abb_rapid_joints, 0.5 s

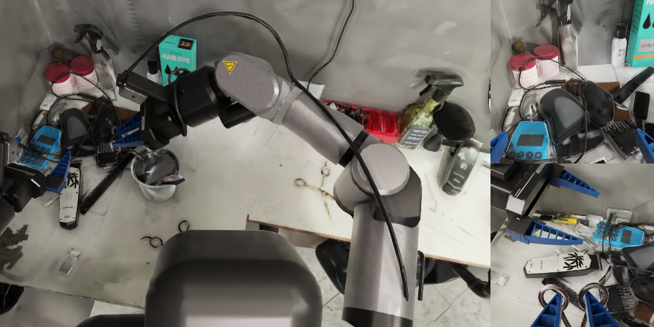R joints -104 -39 76 -64 36 -56 36, 434 155 185, -9 81 -58, 100 7 -6, 18. L joints 3 31 31 -135 -120 -59 -77, 440 318 126, 93 -25 -27, -26 -96 -2, 101. Camera -6 -2 863, 50 -10 -86, -3 -99 10
T_ROB_R: MoveAbsJ [-104.2,-38.6,76.3,-64.4,36.3,-55.8,36.0], vmax, fine, tool0;
T_ROB_R: g_MoveTo 18.3;
T_ROB_L: MoveAbsJ [2.6,31.1,31.1,-134.6,-119.8,-59.0,-77.3], vmax, fine, tool0;
T_ROB_L: g_MoveTo 101.0;

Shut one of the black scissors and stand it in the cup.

T_ROB_R: MoveAbsJ [-100.3,-39.7,77.9,-66.8,37.7,-54.0,33.4], vmax, fine, tool0;
T_ROB_R: g_MoveTo 0.0;
